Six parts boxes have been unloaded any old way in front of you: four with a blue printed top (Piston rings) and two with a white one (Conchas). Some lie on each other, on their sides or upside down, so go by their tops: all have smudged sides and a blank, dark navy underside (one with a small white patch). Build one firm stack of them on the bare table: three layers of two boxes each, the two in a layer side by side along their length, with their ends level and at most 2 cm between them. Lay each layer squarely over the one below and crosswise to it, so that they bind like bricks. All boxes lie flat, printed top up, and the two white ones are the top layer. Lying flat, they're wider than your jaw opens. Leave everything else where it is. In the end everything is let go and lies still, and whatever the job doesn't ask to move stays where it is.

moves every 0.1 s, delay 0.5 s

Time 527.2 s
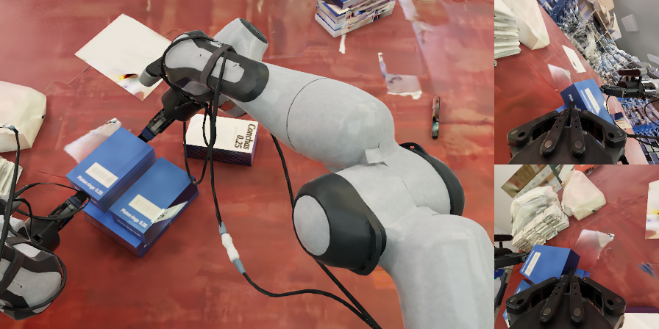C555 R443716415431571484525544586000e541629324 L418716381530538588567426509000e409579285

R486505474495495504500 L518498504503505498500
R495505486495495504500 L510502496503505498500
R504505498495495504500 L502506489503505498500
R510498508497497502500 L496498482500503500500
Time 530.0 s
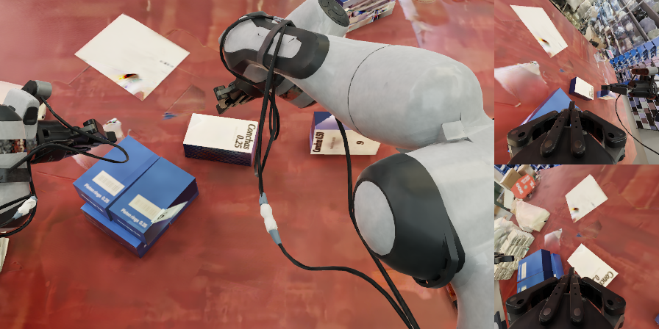C555 R489701427446582516578542547000e553600310 L436694405561562549573432495000e412579284

R526514492494519496500 L526516540492514508500
R524513492494518496500 L525516538492513508500
R525515492494518496500 L525519540493512508500
R525515493494517496500 L525522540493513509500
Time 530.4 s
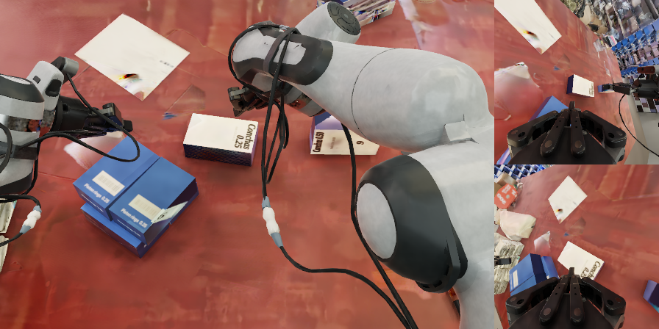C555 R496704428451585520585541533000e553599309 L442696412564567537575435490000e414583293

R524515493494517496500 L524523538493512509500
R517512493496512497500 L517519531495509507500
R511511493497509497500 L510522525496506506500
R507511493498506498500 L504524518497504505500
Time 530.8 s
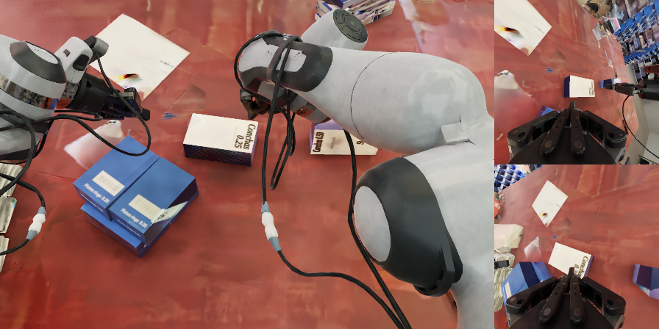C555 R504707428458587524591540513000e552598308 L451699423563574522577439482000e416591305

R506512494498505498500 L501524513497502505500
R505512494498504498500 L501522511497502505500
R505511495498504498500 L501518509497502504500
R504511496498504498500 L502515508497501504500
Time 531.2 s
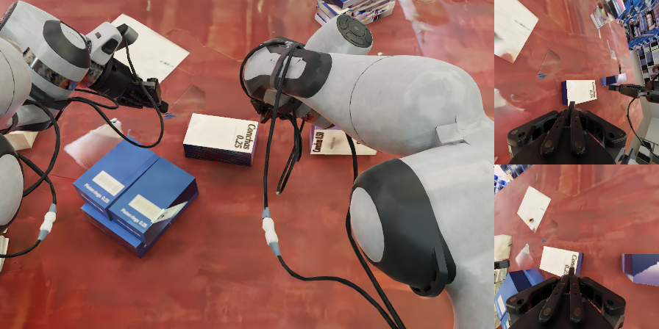C555 R510710428462589526592539499000e552598307 L458704431562578512578442475000e419599314

R503511496499504498500 L501513508497501504500
R502512497499503498500 L500513507498501504500
R502512497499503498500 L500513507498501504500
R502512497499503498500 L500512506498500504500
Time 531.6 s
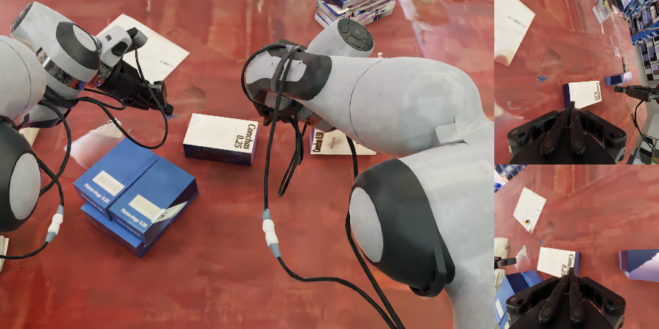C555 R512712427463590526592539496000e551598307 L459710433561579510578443474000e420605319

R502511498499503498500 L500510506498500504500
R501510498499502498500 L499507505498500503500
R501510498 L498505505498500503500
R500509498 L498504504498499503500
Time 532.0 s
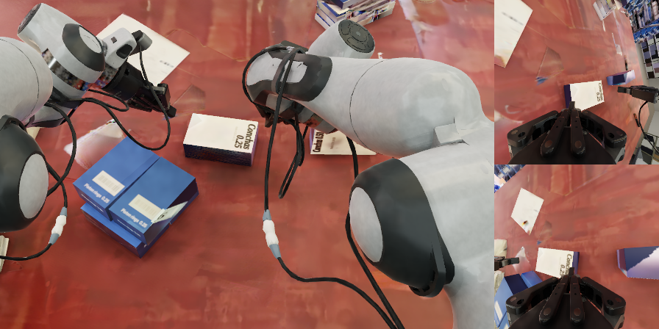C555 R512712427464590526592539494000e551598308 L459712434560579509578444473000e420607321

R500509498 L497504503498499503500
R500508498 L497504503498499503500
R500506499 L498503503498499502500
R501503499 L500502503
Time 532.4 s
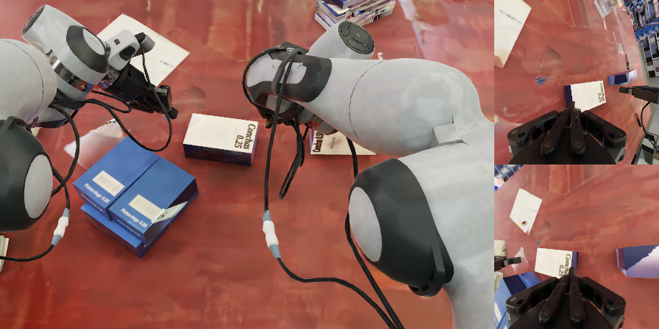C555 R513713427464590526592539493000e551598308 L460714435560580508578444472000e420609322

L501502501
R501498500
R501498500
R500498499
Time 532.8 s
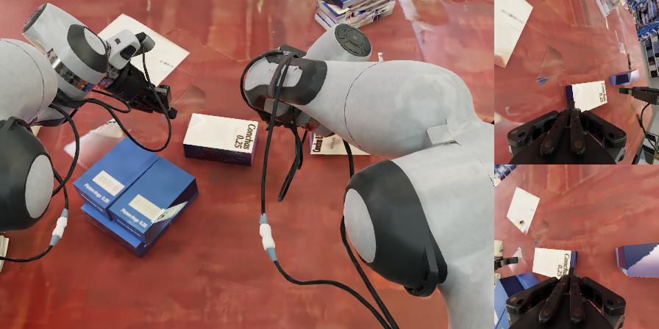C555 R513715427466591526593537492000e550599308 L459715435558581507580446473000e420609322

R500498499 L499498500
R500498499 L499498500
R500498499 L499498500
R500498499
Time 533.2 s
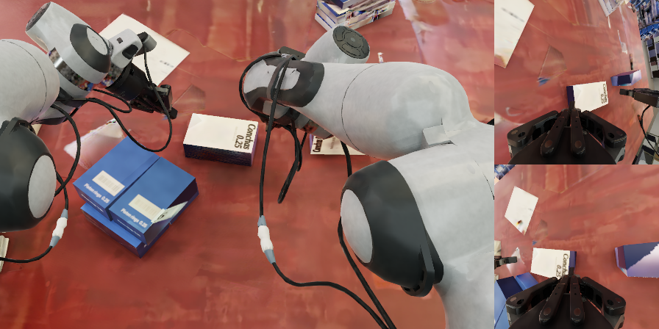C555 R513716427466591526593537491000e550599308 L460716436558581507580446474000e421610323

R500498499
R500498499
R500498499
hold
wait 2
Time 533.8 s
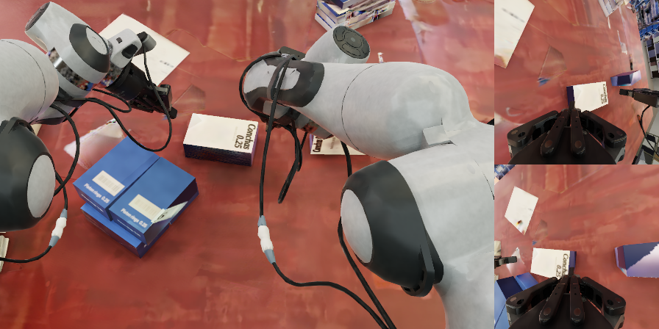C555 R513716427466591526593537491000e550599308 L459715436558581507580445474000e420610323

hold
hold
hold
hold
hold
